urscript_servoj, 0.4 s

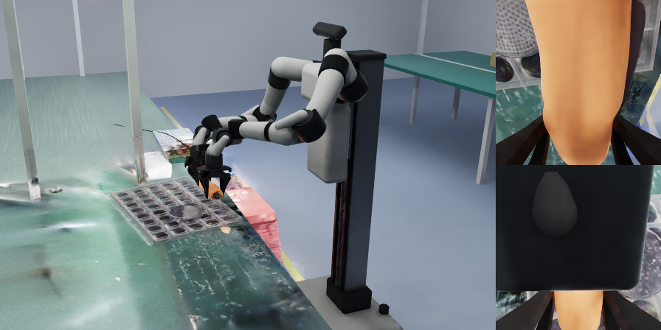R joints -6 35 -19 -119 -11 27 -74, 446 -36 110, 3 72 -69, 100 -1 2, 38. L joints -48 30 -68 -107 -45 66 -88, 446 90 112, 6 18 -98, -100 1 -6, 48. Camera 916 1698 826, -32 -88 -34, -94 34 0
servoj([-0.1123, 0.6122, -0.3288, -2.0783, -0.1874, 0.4677, -1.2962]) # right
rq_move(148) # right
servoj([-0.8461, 0.5293, -1.1938, -1.8620, -0.7800, 1.1602, -1.5412]) # left
rq_move(118) # left

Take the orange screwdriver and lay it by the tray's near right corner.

servoj([-0.1075, 0.6097, -0.3243, -2.0775, -0.1920, 0.4661, -1.3018]) # right
rq_move(255) # right
servoj([-0.8480, 0.5295, -1.1933, -1.8621, -0.7790, 1.1601, -1.5417]) # left
rq_move(66) # left
